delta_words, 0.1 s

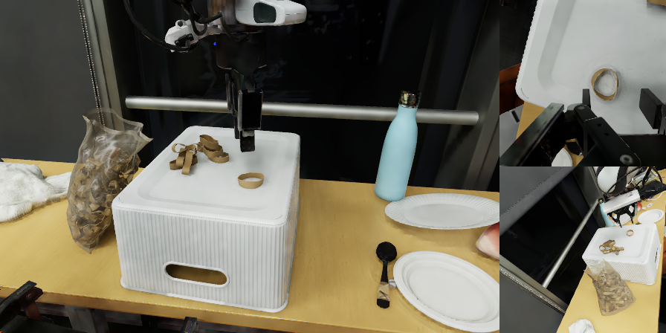R -8 207 511, 2 100 -2, -20 2 98, 53. Camera 443, 0 45 89, 100 -1 0

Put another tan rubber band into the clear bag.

R right 7 down 5 tipaway 1 cw 2 tipleft 2 close 1
